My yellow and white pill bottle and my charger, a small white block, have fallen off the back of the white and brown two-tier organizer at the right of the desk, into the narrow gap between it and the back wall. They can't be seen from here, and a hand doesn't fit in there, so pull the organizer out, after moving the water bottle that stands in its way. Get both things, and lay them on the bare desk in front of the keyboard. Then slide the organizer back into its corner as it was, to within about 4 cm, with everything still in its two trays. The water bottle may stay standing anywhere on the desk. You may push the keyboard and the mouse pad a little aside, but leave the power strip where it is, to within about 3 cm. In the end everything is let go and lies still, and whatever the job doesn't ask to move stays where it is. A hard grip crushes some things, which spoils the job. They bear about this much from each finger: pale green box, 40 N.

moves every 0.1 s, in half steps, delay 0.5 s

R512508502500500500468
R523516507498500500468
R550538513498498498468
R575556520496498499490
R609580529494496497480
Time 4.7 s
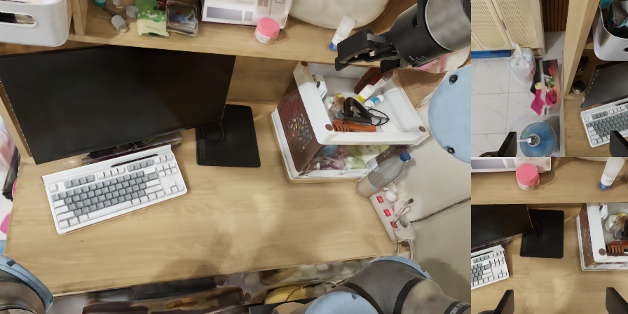C554 R575582363492589546599500517088 L396581331490587548598501519088

R638600535492494497500
R659616543492494497500
R676626544490492497500
R684630545490492497500
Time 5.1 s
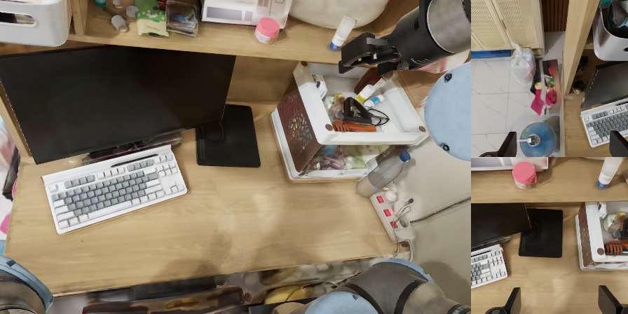C554 R578584364492589545599500517068 L396581331490587548598501519088

R688634545489492495500
R690634545490492497500
R690636545490492497500
R690636545490492497500
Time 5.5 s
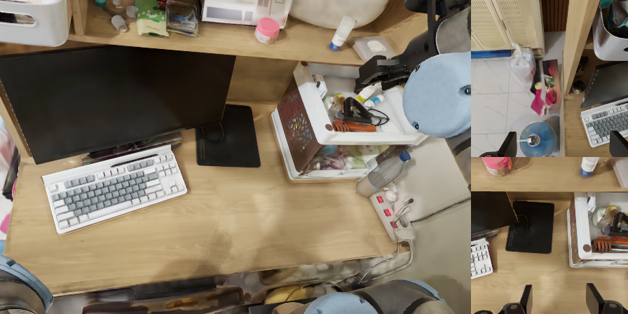C554 R593595368492590542598499519055 L396581331490587548598501519088

R690636547492492497500
R690634548492492497500
R692634548492492497500
R692634546490490497500
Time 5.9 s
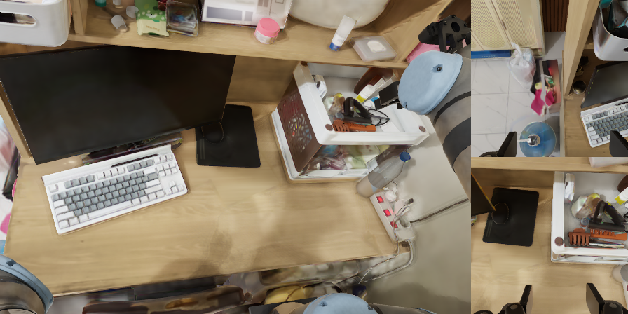C554 R614611374493592538597499523055 L396581331490587548598501519088

R692634546490490497500
R690634547490490499500
R688632547490492499500
R671622541492492499500
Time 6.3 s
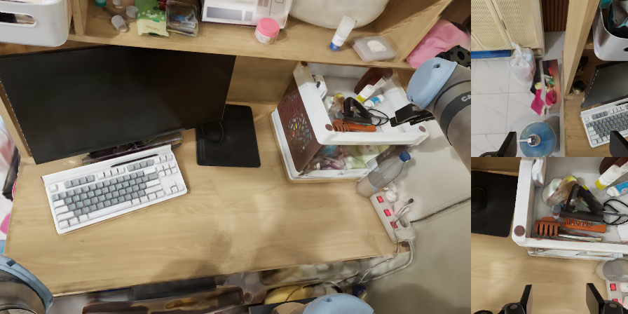C554 R637627380492594533597499526055 L396581331490587548598501519088

R655610537492492499500
R623588529494494499500
R598568523496496501500
R565546515
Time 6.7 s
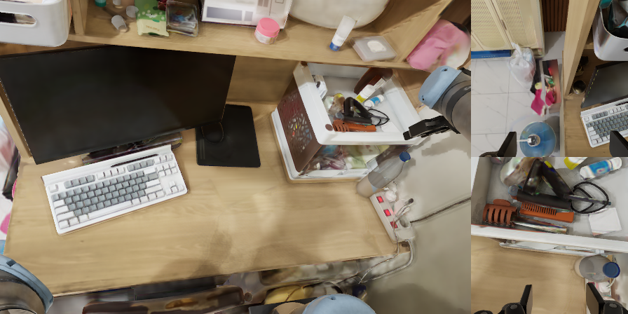C554 R659643386492595529595499530055 L396581331490587548598501519088

R540528509
R521516505
R510508503
R506504501
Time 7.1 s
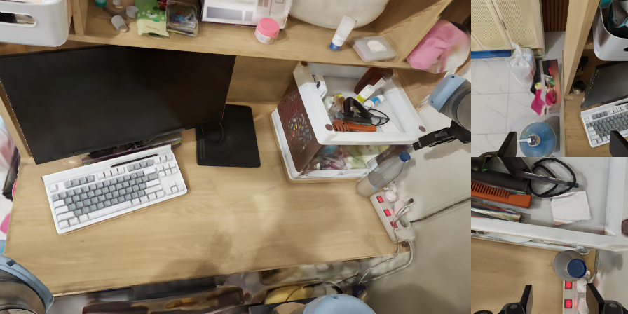C554 R678656391491596525594500533055 L396581331490587548598501519088

hold
hold
hold
hold
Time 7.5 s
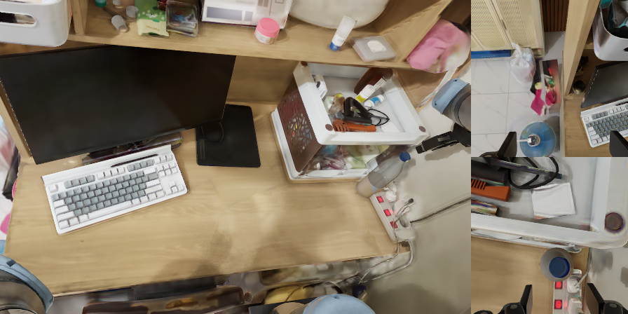C554 R684660392491597524594500534055 L396581331490587548598501519088

hold
R498514502
R497528506
R496564515
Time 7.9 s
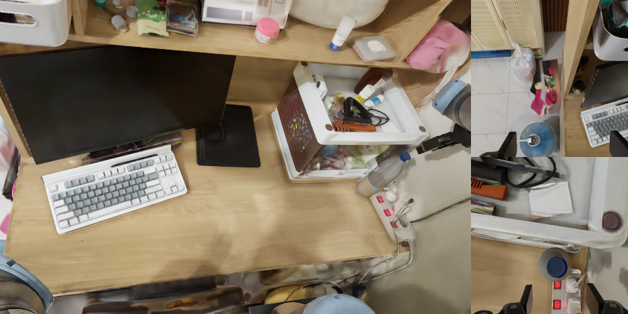C554 R685661392491597524594501533055 L396581331490587548598501519088

R493594521
R491610525
R490616528
R491602523
R491588521
R494562515
R495540509
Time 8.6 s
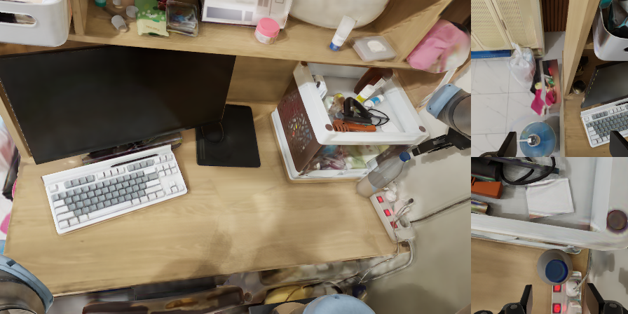C554 R685667393491597525594501533055 L396581331490587548598501519088

R497524505
R496514503
R496508501
R498504500
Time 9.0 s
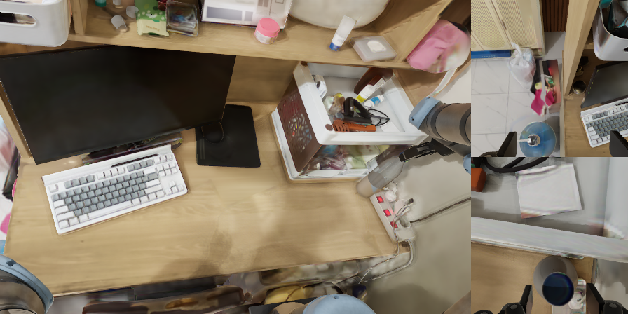C554 R684679396491597525594501533055 L396581331490587548598501519088

hold
hold
hold
hold
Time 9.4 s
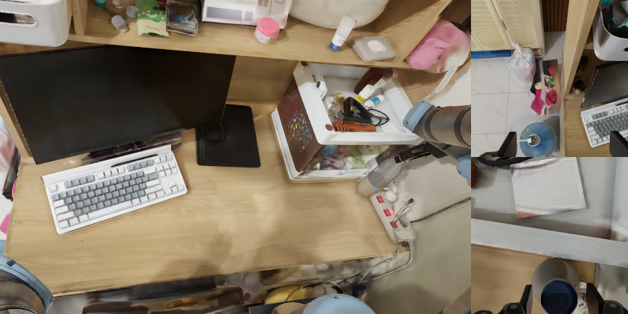C554 R684683397491597525594501533055 L396581331490587548598501519088

R500500500500500500460
R500500500500500500460
R500500500500500500460
hold
R500500500500500500460
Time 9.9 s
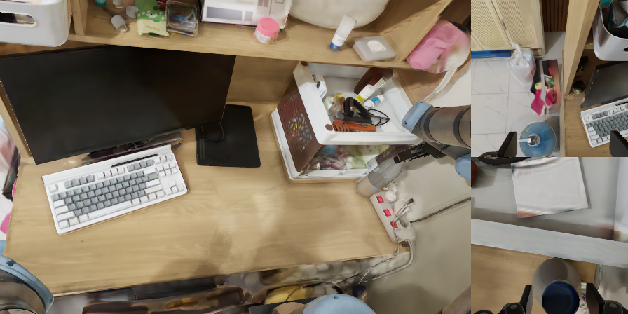C554 R683683397491597524594501533055 L396581331490587548598501519088

R500500500500500500468
R500500500500500500468
R500500500500500500468
R498484498
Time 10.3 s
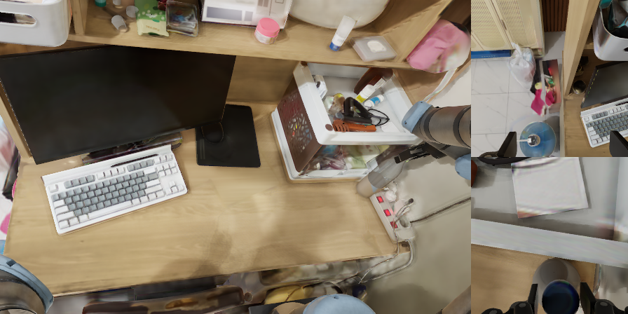C554 R683683397491597524594501533038 L396581331490587548598501519088

R498468498
R489448491
R480430487
R456436474
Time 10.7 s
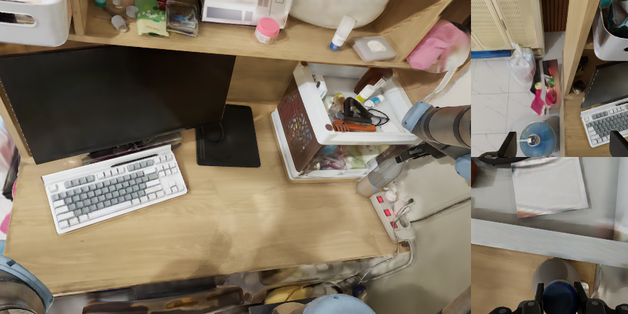C554 R683683397491597524594501533032 L396581331490587548598501519088

R434448461
R399466439
R368478423500498498490
R340488407500490498490
R320492396500480498490
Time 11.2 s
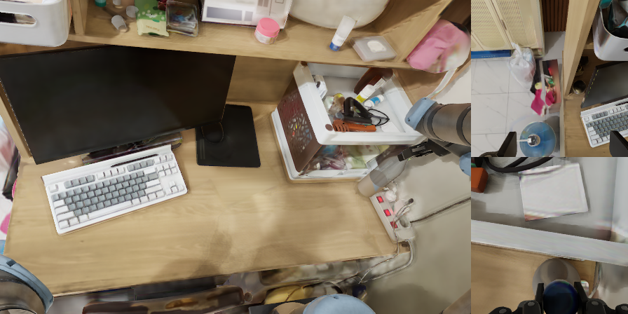C554 R682679396491597524594501533032 L396581331490587548598501519088

R312496393502466500490
R309498391502452500490
R314498394502440500490
R318498396502430500490
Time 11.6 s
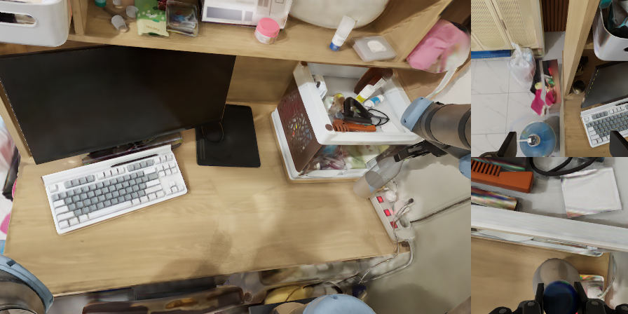C554 R671674390491597524594501534032 L396581331490587548598501519088

R323500399500424500490
R325500401500420500490
R325500401500418500490
R325500401500418500490
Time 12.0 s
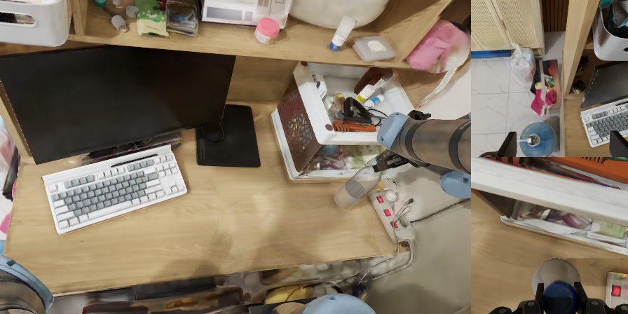C554 R649673378488597523589500545032 L396581331490587548598501519088

R325500401500418500490
R327502401500416500490
R327502399500416500490
R329502398500416502490
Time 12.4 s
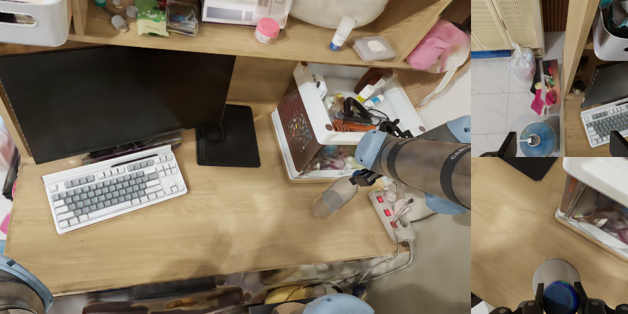C554 R627673366482597518572500570032 L396581331490587548598501519088

R331502400500418502490
R333502402500420502490
R351502412500428500490
R366502422500436500490
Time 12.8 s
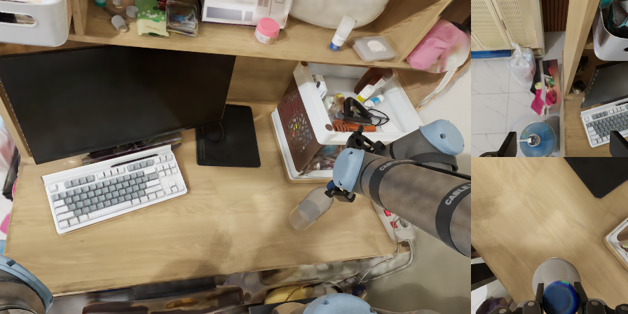C554 R606674354477597511544500590032 L396581331490587548598501519088

R397512440500450500490
R423520454500462500490
R452536470500474500490
R471548482502484500490
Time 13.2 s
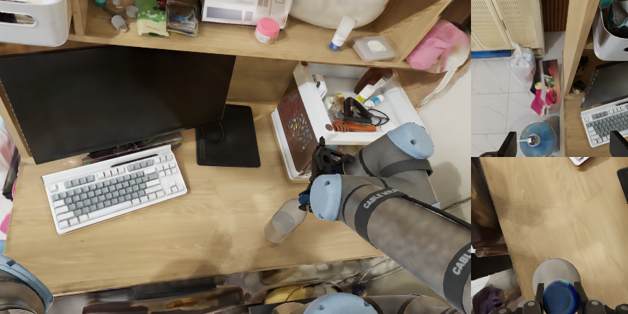C554 R585674342474597503511500599032 L396581331490587548598501519088

R484550490500492500490
R493546495
R496534499
R498520498
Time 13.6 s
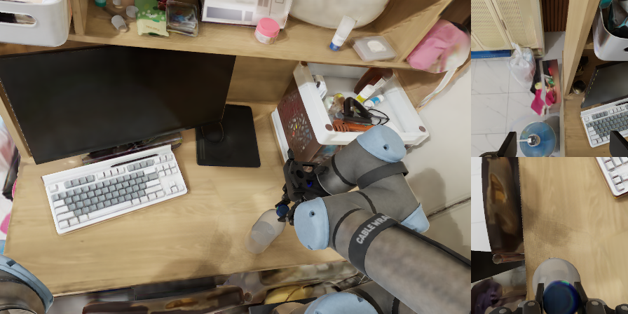C554 R572675334474597496488501599032 L396581331490587548598501519088

R498512500
R500506500
hold
hold
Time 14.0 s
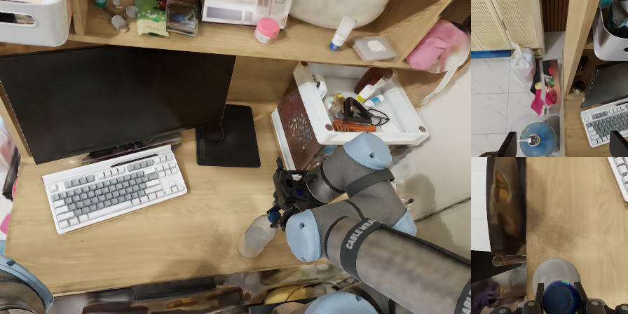C554 R569681333475597495483500599032 L396581331490587548598501519088

hold
hold
hold
R500498500500500500518
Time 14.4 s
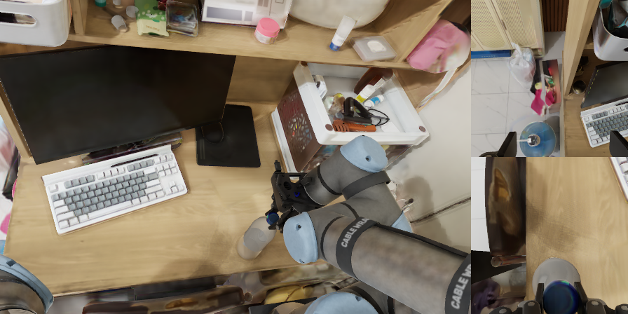C554 R569683332475597495483501599032 L396581331490587548598501519088

R500498500500500500518
R504484501500500500518
R508472501500500500518
R522442511502500500517
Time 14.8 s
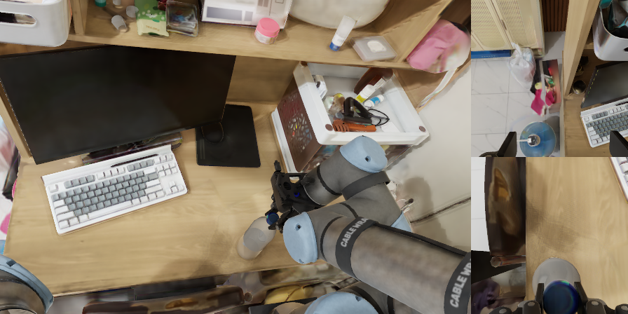C554 R569683333475597495483501599032 L396581331490587548598501519088

R535416517
R562396538504500497500
R584384555503500495500
R612388581505500491500
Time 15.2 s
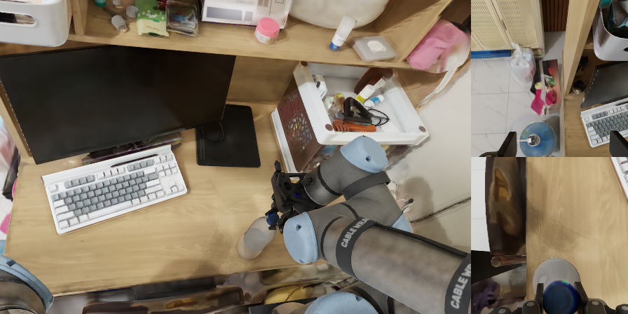C554 R569682332475597495483501599041 L396581331490587548598501519088

R635394601507500489500
R654410618508502487500
R665424631508502487500
R672440638510502484500
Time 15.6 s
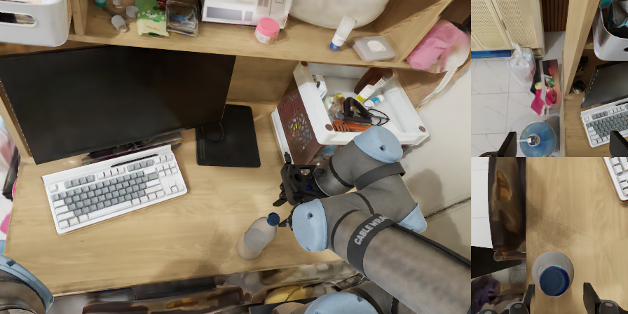C554 R573674335475597496483500599050 L396581331490587548598501519088

R677452643508500485500
R678466647508500485500
R680478649508500485500
R680490651508500485500
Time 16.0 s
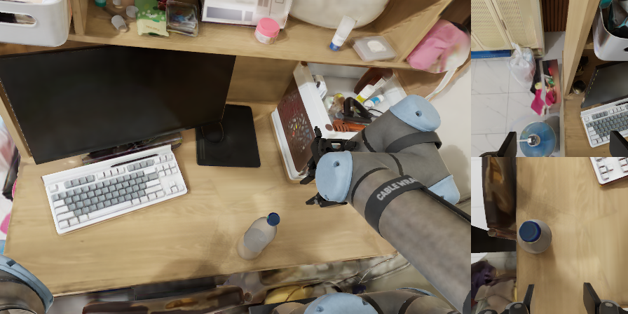C554 R588661346479598498483498599050 L396581331490587548598501519088

R680498651508500483500
R678508651506500483500
R676514649506500483500
R658518638504500485500
